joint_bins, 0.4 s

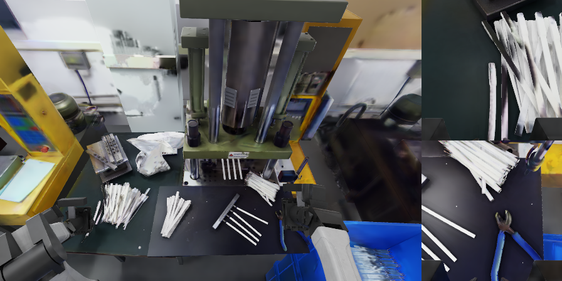R joints -11 61 51 -50 -6 -10, 222 -315 187, 49 0 -87, 0 -100 -1, 27. L joints 43 102 38 11 26 31, 290 478 28, 69 4 -72, 6 -100 0, 28. Camera -47 -7 909, 69 -4 -72, -2 -100 3

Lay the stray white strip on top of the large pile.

128 128 128 128 128 128 94 129 134 127 132 128 129 95
